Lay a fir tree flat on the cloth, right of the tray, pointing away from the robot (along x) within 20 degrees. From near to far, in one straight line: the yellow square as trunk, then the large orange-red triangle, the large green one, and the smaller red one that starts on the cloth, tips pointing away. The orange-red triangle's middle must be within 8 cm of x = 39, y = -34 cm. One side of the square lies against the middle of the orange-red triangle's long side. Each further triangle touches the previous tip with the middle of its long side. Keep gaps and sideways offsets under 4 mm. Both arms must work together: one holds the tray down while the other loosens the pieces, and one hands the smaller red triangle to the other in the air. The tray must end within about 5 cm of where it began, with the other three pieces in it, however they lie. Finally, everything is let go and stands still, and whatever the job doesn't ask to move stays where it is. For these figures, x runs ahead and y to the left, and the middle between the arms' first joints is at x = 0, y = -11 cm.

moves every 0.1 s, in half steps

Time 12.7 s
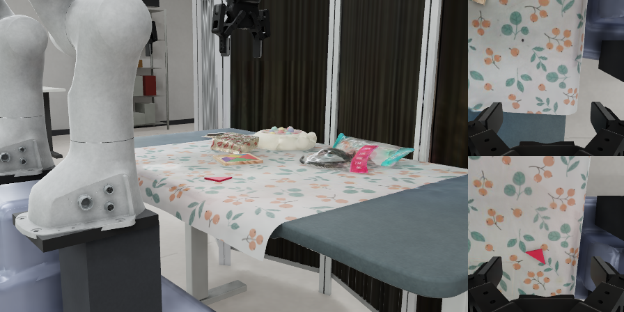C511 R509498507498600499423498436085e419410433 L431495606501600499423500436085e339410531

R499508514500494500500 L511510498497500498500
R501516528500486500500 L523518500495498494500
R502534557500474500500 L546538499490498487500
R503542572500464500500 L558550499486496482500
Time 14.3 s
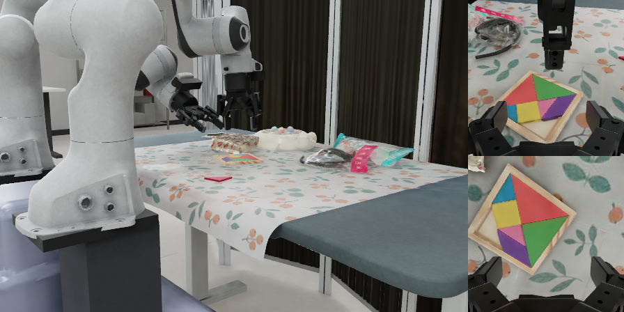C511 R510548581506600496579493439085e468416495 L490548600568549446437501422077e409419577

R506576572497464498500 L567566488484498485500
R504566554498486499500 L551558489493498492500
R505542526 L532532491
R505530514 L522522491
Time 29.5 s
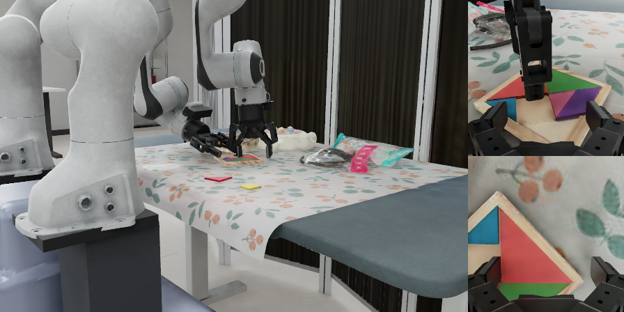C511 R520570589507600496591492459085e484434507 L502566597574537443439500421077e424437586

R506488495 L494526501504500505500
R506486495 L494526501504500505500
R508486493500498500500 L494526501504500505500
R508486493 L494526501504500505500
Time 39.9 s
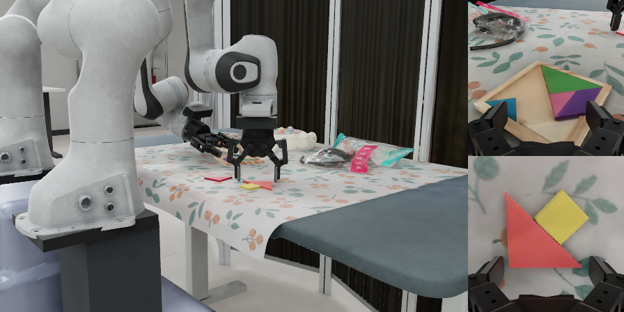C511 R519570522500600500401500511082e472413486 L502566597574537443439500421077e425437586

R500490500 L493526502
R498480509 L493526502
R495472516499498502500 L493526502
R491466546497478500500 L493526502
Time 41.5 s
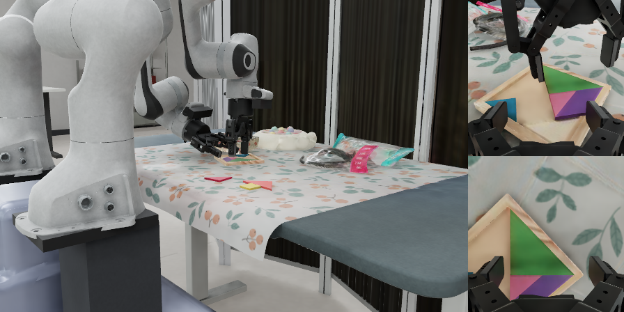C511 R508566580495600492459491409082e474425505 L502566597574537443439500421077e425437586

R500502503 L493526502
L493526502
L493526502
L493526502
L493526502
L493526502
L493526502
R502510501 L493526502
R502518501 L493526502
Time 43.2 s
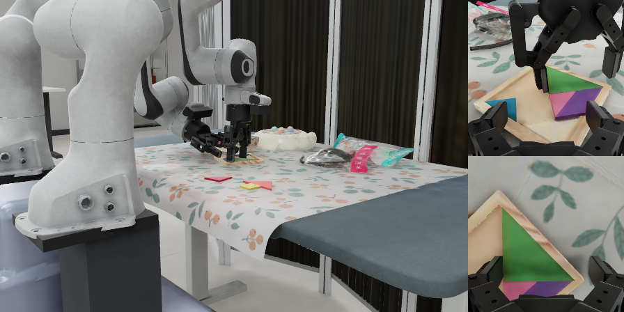C511 R507570579496600493459492409082e474427506 L502566597574537443439500421077e425437586

R496500489 L493526502
R496498489 L493526502
R494494491498498499500 L493526502
R494492491 L493526502
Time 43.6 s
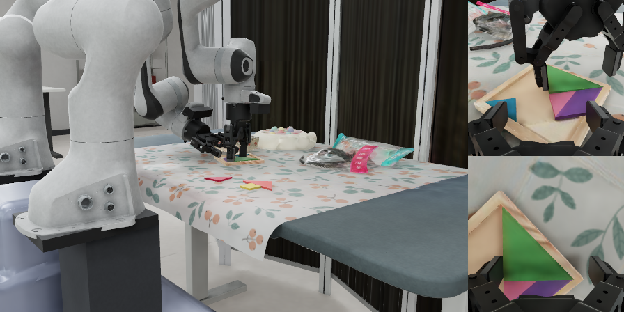C511 R507569579496600493459492409082e474426505 L502566597574537443439500421077e425437586

R493490490 L493526502
R494490488497498500500 L493526502
R494490488497496500500 L493526502
R492490487 L493526502
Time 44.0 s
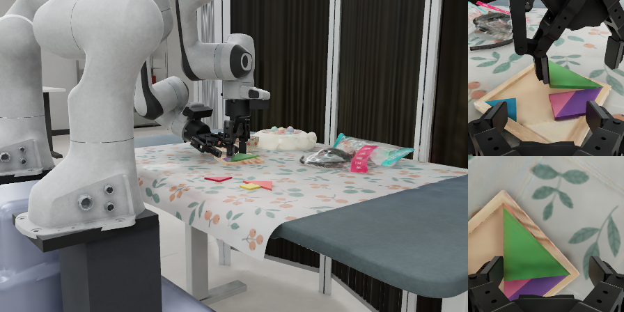C511 R507566579497600493460492409082e473424504 L502566597574537443439500421077e425437586

R491490488498492503500 L493526502
R490492490498486503500 L493526502
R488498493499482502500 L493526502
R489504494497480500500 L493526502
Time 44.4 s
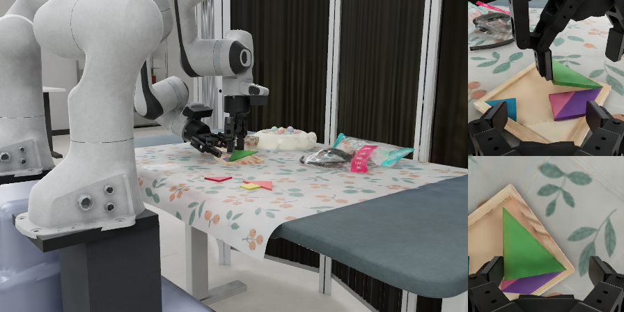C511 R506564579498600493470492405082e472423503 L502566597574537443439500421077e425437586

R489510494497480500500 L493526502
R491512496497482500500 L493526502
R492522497502490501500 L493526502
R494526495504496501500 L493526502
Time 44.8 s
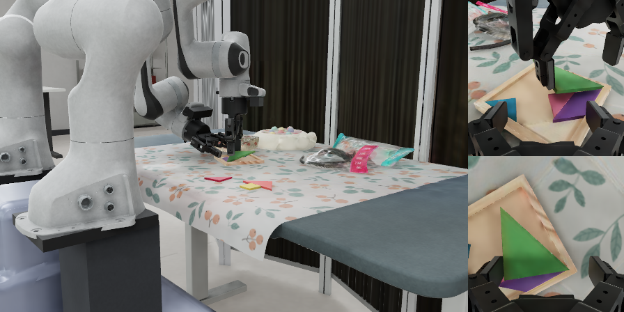C511 R505565580499600493480493402082e472424504 L502566597574537443439500421077e425437586

R496526495506498499500 L493526502
R496516492 L493526502
R497508498502500501500 L493526502
R500506503504500501500 L493526502
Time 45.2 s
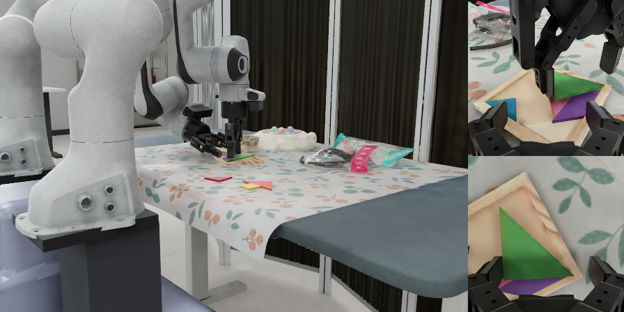C511 R505567581500600496480496402082e473425504 L502566597574537443439500421077e425437586

R501508508507500500500 L493526502
R502506511506500499500 L493526502
R500504507 L493526502
L493526502
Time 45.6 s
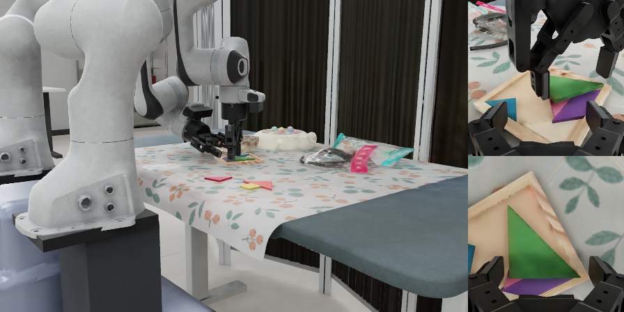C511 R505568582500600500480500402082e473425505 L502566597574537443439500421077e425437586

L493526502
L493526502
L493526502
L493526502
L493526502
L493526502
R494500501 L493526502
R489498502 L493526502
R488498503 L493526502
R489500502 L493526502
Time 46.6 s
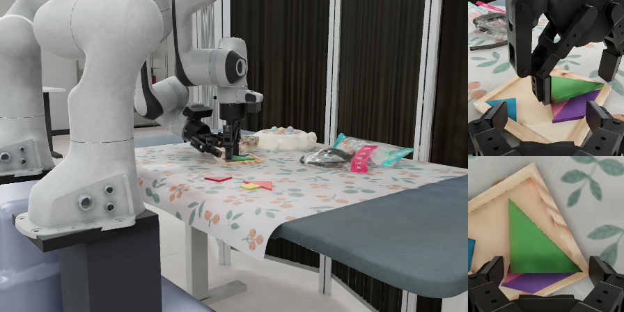C511 R504569583500600499480499402082e473426505 L502566597574537443439500421077e425437586

R490500500 L493526502
R493500500502502501492 L493526502
R496500499502502501492 L493526502
R500498497500500500485 L493526502
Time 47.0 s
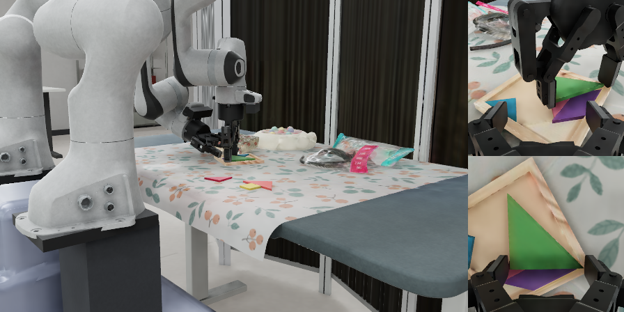C511 R503569583500600500479500402072e473426505 L502566597574537443439500421077e425437586

R500498497500498500490 L493526502
R498498499500500500486 L493526502
R498502499500500500490 L493526502
R500500500500500500490 L493526502
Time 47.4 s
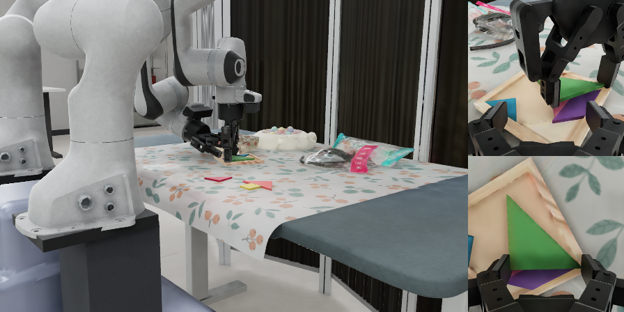C511 R503568583500600500479500402067e473425504 L502566597573537443439500421077e424436586

R500500500500500500490 L493526502
L493526502
L493526502
L493526502
L493526502
L493526502
L493526502
R502488497 L493512502
R504476491 L493498502
R514466468500514500490 L493484500
R523464450497526500490 L494472498
R536472422496548502490 L498470496
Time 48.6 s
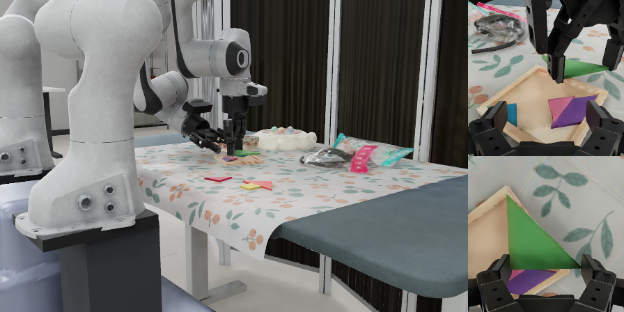C511 R507562575500600499464499407067e471420499 L501562597573539444439500421077e422433584

R545478411494566501490 L496480495502500501500
R548486401496574499490 L491486483512500514500
R545492404494580498490 L486482472522500527500
R543500407494580498490 L484478455536502545494
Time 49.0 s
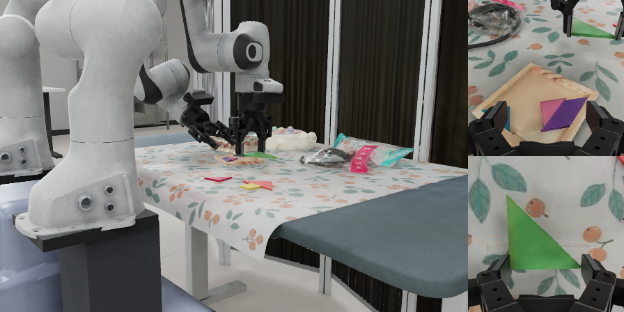C511 R517560555498600495418496443067e470415492 L499559593566555449439501421076e417425576

R546504409494582498490 L476484446543502555494
R545512411494576498490 L471494445547500563493
R543516414494568498490 L473498449541500559500
R522510454497536498490 L483500472528500536500
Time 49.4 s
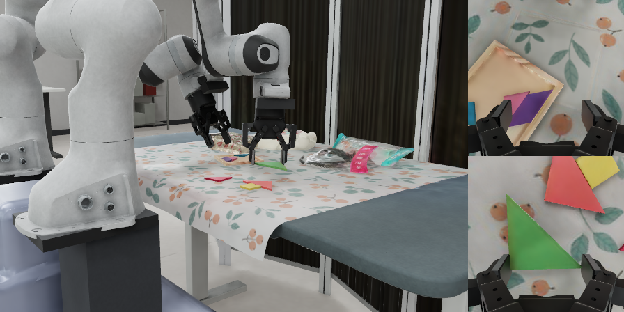C511 R527563536496600492400496492067e472414489 L495557582536589472438501421068e411416559

R515514471498524499490 L481502483521500531500
R504510491498516499490 L480500490518500526500
R516520469498520499490 L486496472524502531500
R512510481500514497490 L489496472522500527500
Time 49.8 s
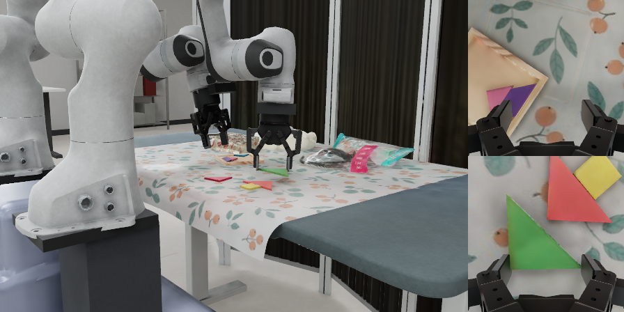C511 R529566532496600492400497507067e473415490 L492557578518597486438500422068e410415553

R505512486498508499490 L481500478524498528500
R501514498498510499490 L482498481521500529500
R503512500500508500490 L486500482516500522500
R503506500 L494500488510500513500
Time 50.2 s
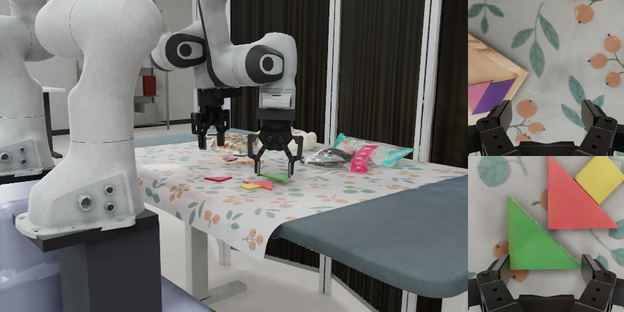C511 R529568530497600491401498512067e474417491 L489557573502600498438500422068e409415546

R502496501 L496502502504500505500
R500496503 L495502504
hold
hold
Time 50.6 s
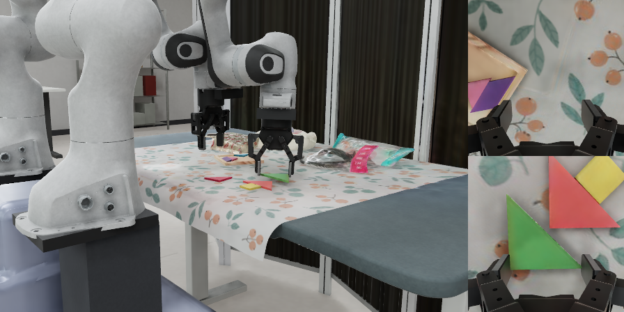C511 R530568530496600491401498512067e474416491 L489557573500600500438500422068e409415545

hold
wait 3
R498504499
R498508496
R498512496
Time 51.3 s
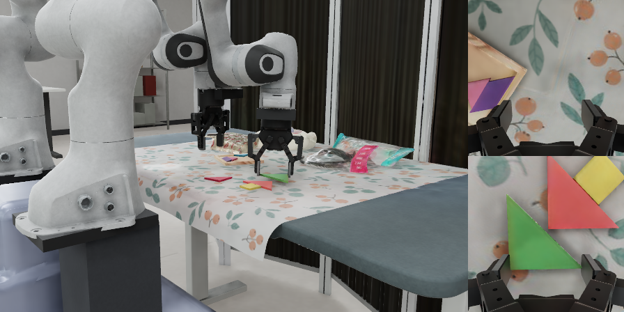C511 R529569530496600491401497512067e475417491 L489557573500600500438500422068e410415545

R501512498
R500508500
R500504500
R498502499
R498502496
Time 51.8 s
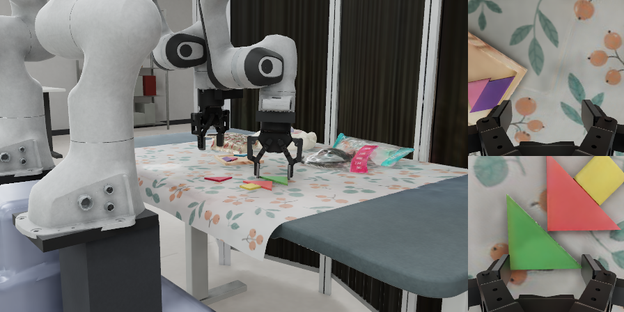C511 R529570530496600491401497512067e475417492 L489557573500600500438500422068e410415545

R498502496
hold
hold
hold
hold
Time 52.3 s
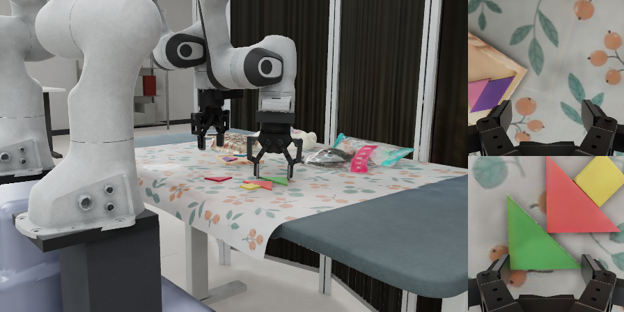C511 R529570530496600491401497512067e475417492 L489557573500600500438500422068e410415545

hold
hold
hold
R500500500500500500514
R500500500500500500512
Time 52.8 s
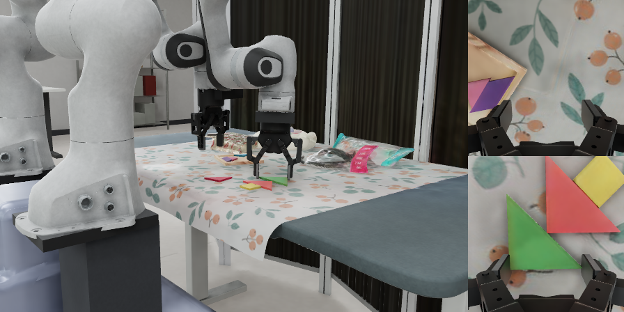C511 R529570530496600491401497512071e475417491 L489557573500600500438500422068e410415545

R500500500500500500515
R500500500500500500506
R500494500
R500490500
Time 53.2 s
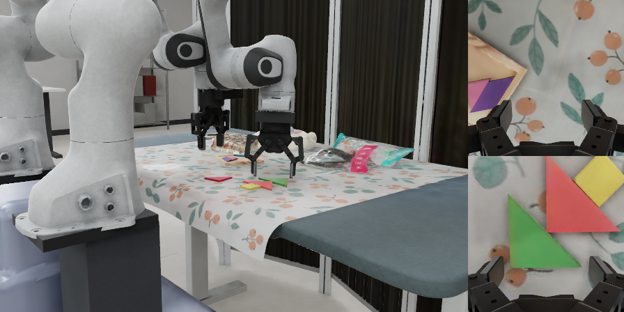C511 R529569530496600492401497512082e475417491 L489557573500600500438500422068e410415545

R498490499
R500492497
R501492498
R501486498
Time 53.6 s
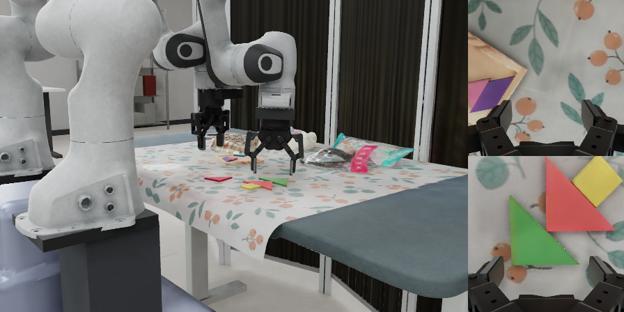C511 R529568530496600492401497512082e474416490 L489557573500600500438500422068e410415545

R501480498503512500500
R501478498506524499500
R501478498513544502500
R503478500518560503500
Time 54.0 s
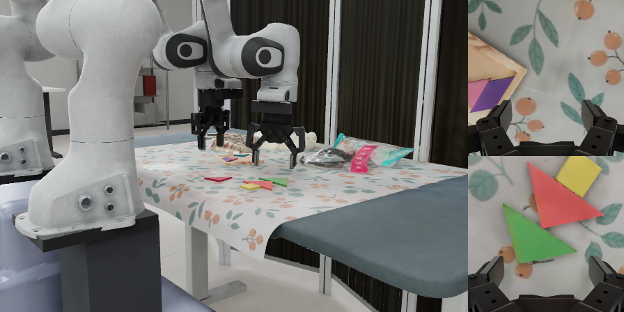C511 R529563530495600500407495537082e472413486 L489557573500600500438500422068e410415545

R504478501521566506500
R503480502521568509500
R502480504522572514492
R506480502524574518492
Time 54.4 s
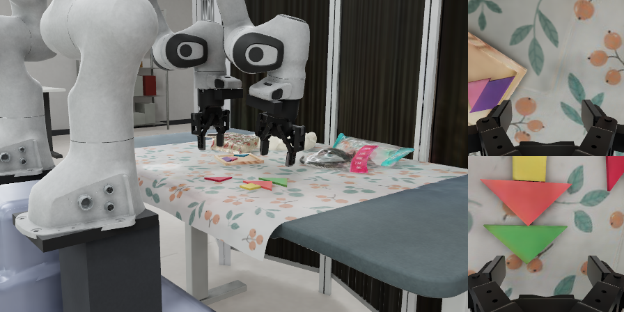C511 R531558529492598519441480578076e471411480 L489557573500600500438500422068e410415545

R508480503523576523487 L503500490
R506480505524576528492 L505500481
R508480506523574533487 L509502464
R512478507523576535492 L511504456
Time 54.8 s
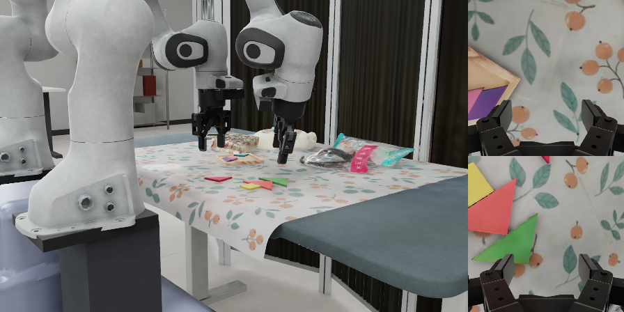C511 R533554530489590541500459591060e471409476 L490557568500600500437500422068e410415543

R514480505521572541487 L514506438
R512482507521568546492 L517506428
R516482509519566547486 L518506423
R516484512518562549491 L518508426
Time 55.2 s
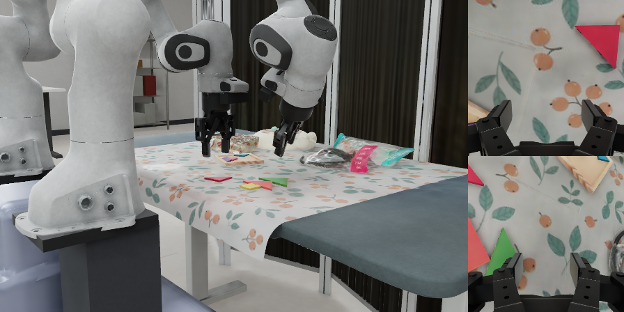C511 R535550530487580558553456572047e473409473 L493559554500600500437500422068e410416539

R512488517518556552486 L517508428
R513488520517552553492 L518510426
R511492521514546551491 L516512429
R505494524512540547500 L516514432
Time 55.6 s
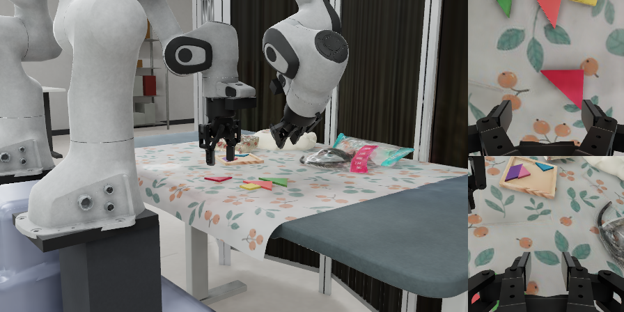C511 R537547534485565575592482535030e478411473 L497561537500600500437500422068e412419533

R503498522511530538500 L514514445
R501500516508522529500 L511514456
R502500511505514519500 L505512476
R501498508503508512500 L505512486
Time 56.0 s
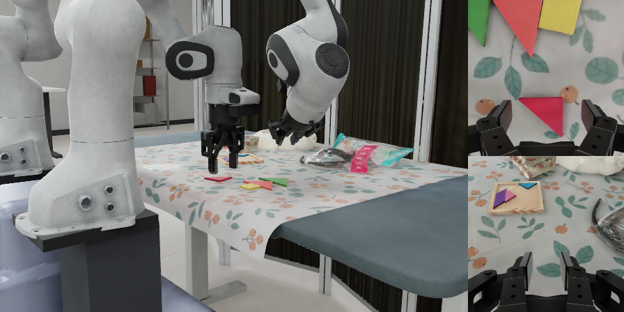C511 R537547537485558580598498521028e481413474 L498564529499600500437500422068e414422529

R502498507501504506500 L504506495
R503500502
hold
hold
hold
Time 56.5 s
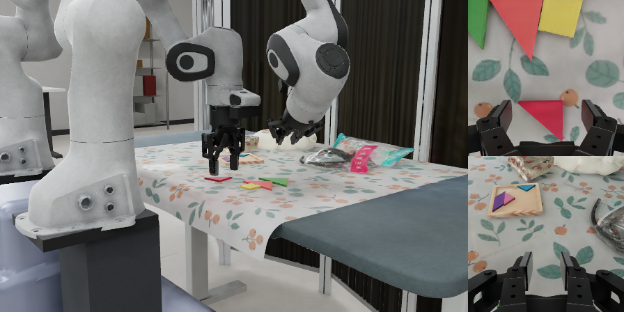C511 R537547537485558580598500519028e481413474 L499565529499600500438500422068e415423529

hold
hold
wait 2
L502506504
L504512505
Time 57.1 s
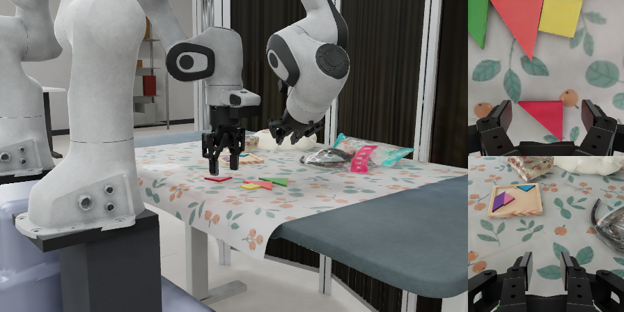C511 R537547537485558580598500519028e481413474 L499565529499600500438500422068e415423529

L505516506
L505512504
L506510502
L505512504
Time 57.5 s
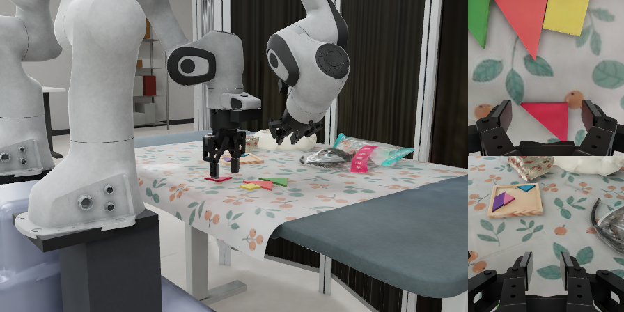C511 R537547537485558580598500519028e481413474 L499567530499600500438500422068e416424529

L505514504
L504508501500498500485
L504502498500498500485
L501500498500500500477
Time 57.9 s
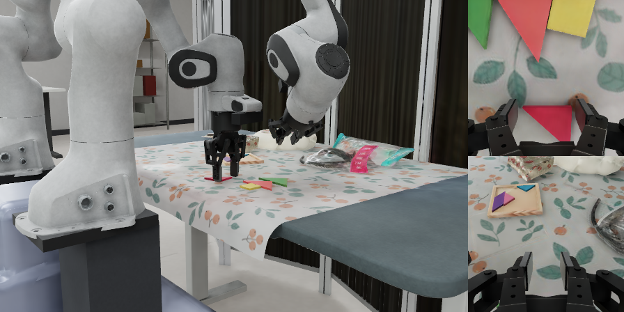C511 R537547537485558580598500519028e481413474 L500568530500600500438500421055e417425529

L500502500500500500486
L500502500500500500483
L500502500500500500488
L500502500500500500490
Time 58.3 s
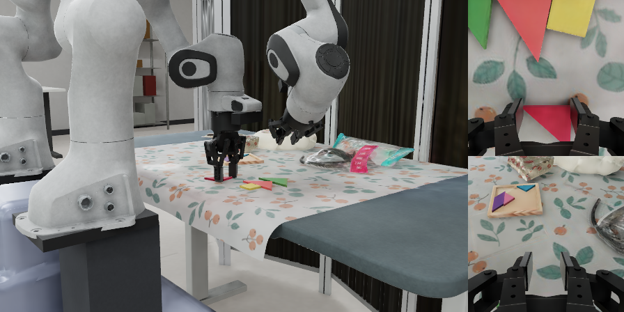C511 R537547537485558580598500519028e481413474 L500568530500600500438500421046e417425529

L500502500500500500490
L500502500500500500490
hold
L502494501
L500486503
L506474512500492500490
L510464520500484500490
L518460536502456501490
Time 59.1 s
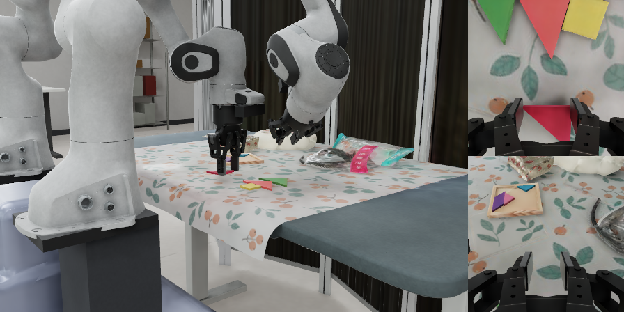C511 R537547537485558580598500519028e481413474 L502564534500600500448500414046e416423530

L523462543502432501490
L532466544502422501490
L534472541500416500490
L540478543500410500490
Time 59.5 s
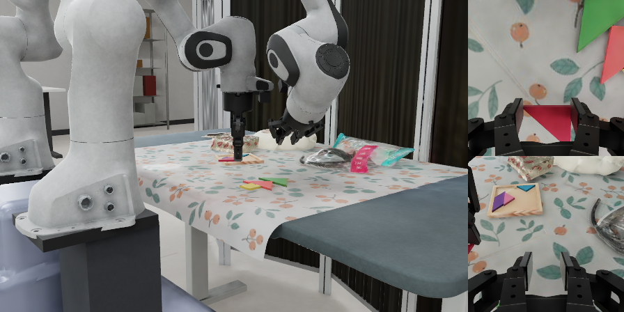C511 R537547537485558580598500519028e481413474 L508557543500600500508500400046e416423530

L541480541500408500490
L544480538502408501490
L546480535500410503490
L551482532499412502490
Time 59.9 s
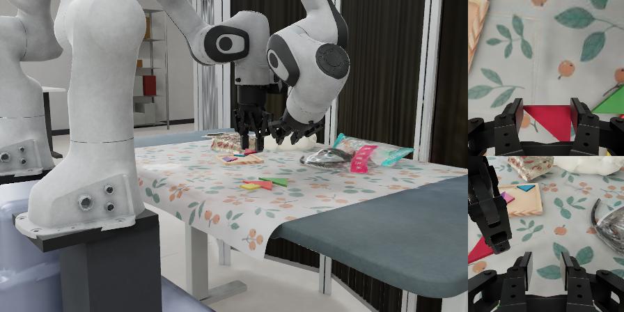C511 R537547537485558580598500519028e481413474 L518553551500600500571500430046e420428527

L554484531500414500490
L556486522500426500490
L556488512499434502490
L547490501499458502490
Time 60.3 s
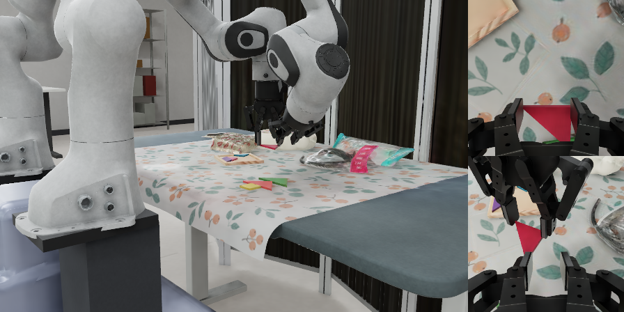C511 R537547537485558580598500519028e481413474 L529551555501600500597499475046e426435526

L538492493502484501490
L520494487
L508496489
hold
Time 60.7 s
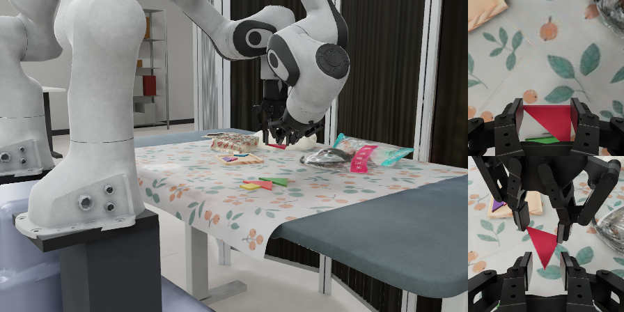C511 R537547537485558580598500519028e481413474 L533550552501600500598499479046e428438525

hold
hold
hold
hold
hold
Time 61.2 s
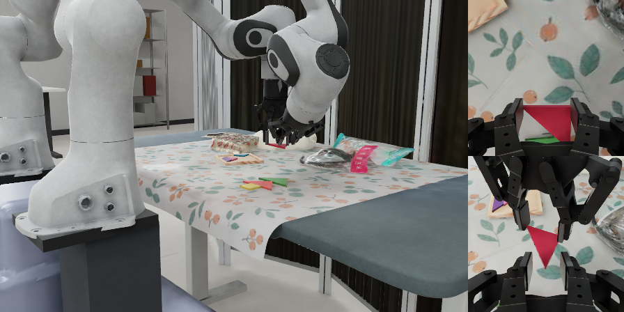C511 R537547537485558580598500519028e481413474 L533550552500600500598500480046e428438525

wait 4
R498504506
R496506512
R495508516
R498504509
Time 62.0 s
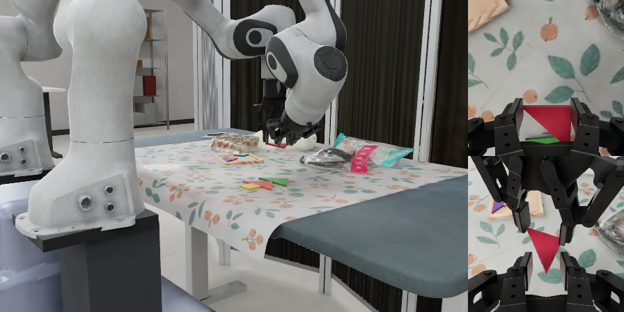C511 R537548539484557580598500519028e481414475 L533550552500600500598500480046e428438525

R500504507
R498504509500502500500
R497506510
R498504506500502500490
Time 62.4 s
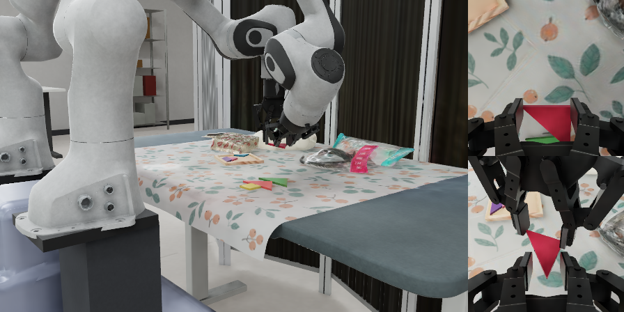C511 R536549541485557581598500518027e482414476 L533550552500600500598500480046e428438525

R502500501500502500490
R501498498500500500485
R500500500500500500492
R500500500500500500484
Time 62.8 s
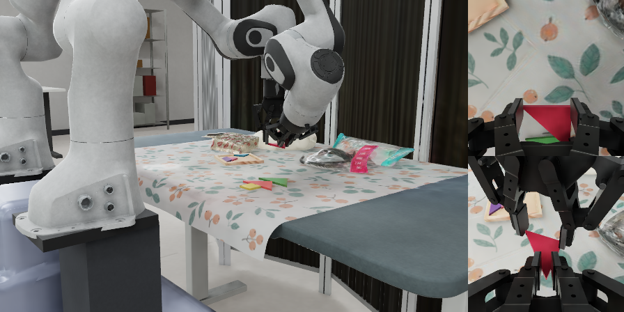C511 R536549541485557581598500518010e482414476 L533550552500600500598500480046e428438525

R500500500500500500490
R500500500500500500490
R500500500500500500490
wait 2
L500500500500500500514
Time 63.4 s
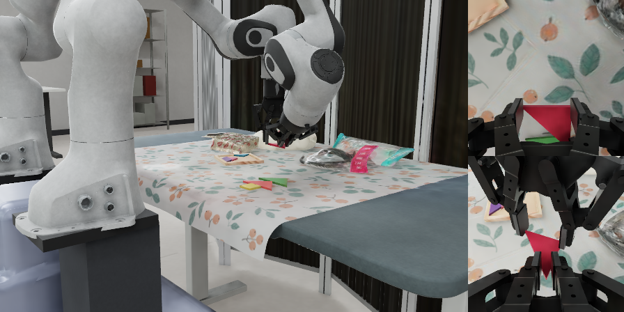C511 R536549541485557581598500518010e482414476 L533550552500600500598500480046e428438525

L500500500500500500513
L500500500500500500517
L501498498500500500510
L501490498500500500505
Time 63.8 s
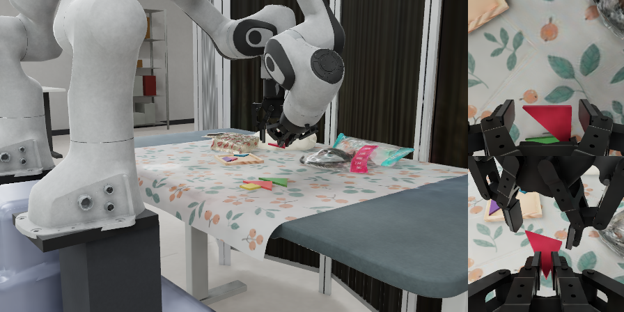C511 R536549541485557581598500518010e482414476 L533550552500600500598500480063e428437525

L500482500
R506508489 L494476505
R510518477500496500490 L488472509
R520534460500492500490 L473470519499500502507
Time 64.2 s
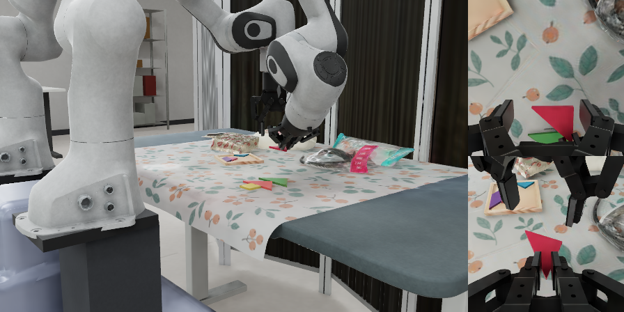C511 R538551538484558580598500519010e484415476 L532545554501600500598500480065e426434526

R526542452500490500490 L461466528499500502507
R519532465500494500490 L467474527500500500505
R511524476502494501490 L465476529501500498511
R510524480500494500490 L457480533503500500511
